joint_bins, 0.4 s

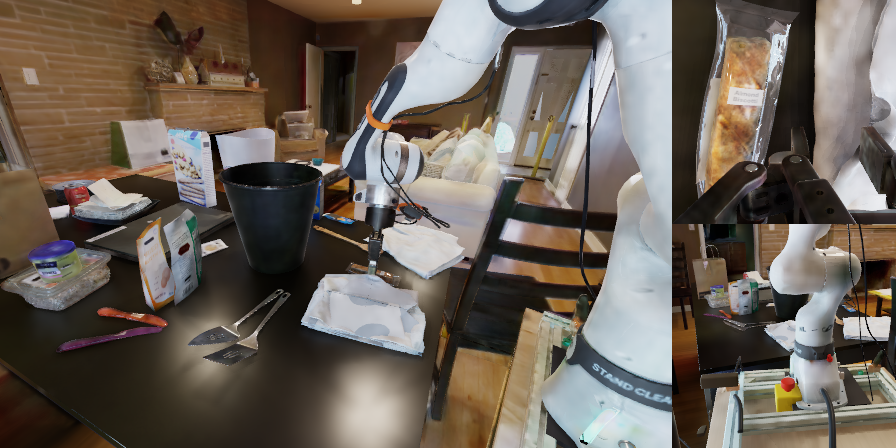R joints 12 24 -30 -128 36 129 -69, 462 -100 55, -14 32 -94, -38 86 35, 37. Camera 156 500 480, 53 -74 -41, -80 -60 4

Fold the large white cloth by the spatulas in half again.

134 82 114 120 88 106 156 254
